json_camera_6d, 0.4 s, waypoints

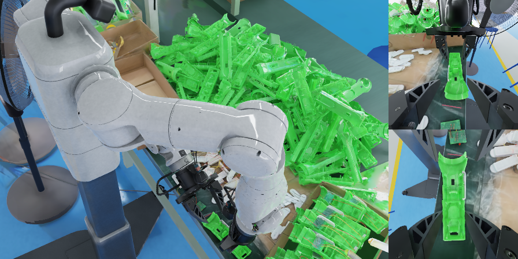R 118 325 1247, -16 53 83, 77 -46 45, 41. L 55 246 1283, 53 85 0, -75 47 -46, 67. Camera 1141, 0 -70 -71
{"right": {"position": [0.118, 0.325, 1.247], "rotation": [-0.622, -0.708, 0.333, 0.765, -0.461, 0.449], "gripper": 0.041}, "left": {"position": [0.055, 0.246, 1.283], "rotation": [0.390, -0.243, -0.888, -0.755, 0.468, -0.459], "gripper": 0.067}}

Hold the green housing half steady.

{"right": {"position": [0.118, 0.325, 1.247], "rotation": [-0.622, -0.708, 0.333, 0.765, -0.461, 0.449], "gripper": 0.000}, "left": {"position": [0.046, 0.244, 1.285], "rotation": [0.386, -0.251, -0.888, -0.756, 0.466, -0.460], "gripper": 0.068}}
